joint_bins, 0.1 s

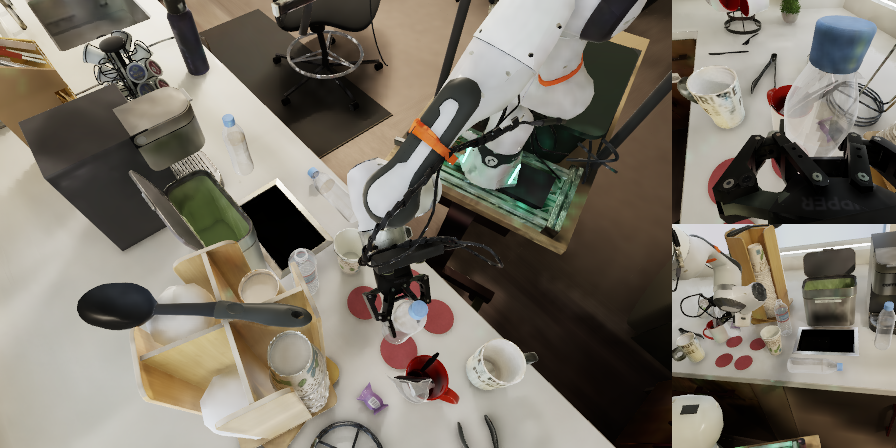R joints -1 16 -10 -127 90 130 41, 620 29 162, 51 66 -55, 81 -59 4, 60. Camera 878 29 923, -43 -29 -85, -56 83 0

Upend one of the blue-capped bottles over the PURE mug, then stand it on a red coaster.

127 132 130 129 134 125 124 59
